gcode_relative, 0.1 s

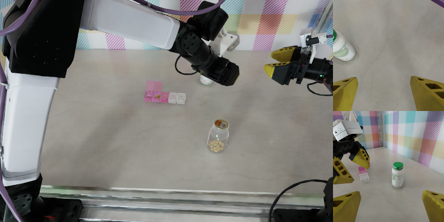R 398 -269 165, 49 87 -7, 87 -49 -1, 77. L 380 -125 132, 48 -55 -69, -72 -69 5, 67. Camera -150 5 479, 72 5 -69, 5 -100 -1

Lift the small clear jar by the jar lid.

T1 G91 G1 X0.0 Y0.0 Z0.0 A0.0 B0.0 C0.0 S77.6
T2 G91 G1 X-21.6 Y0.2 Z1.5 A3.3 B2.9 C-0.8 S63.0
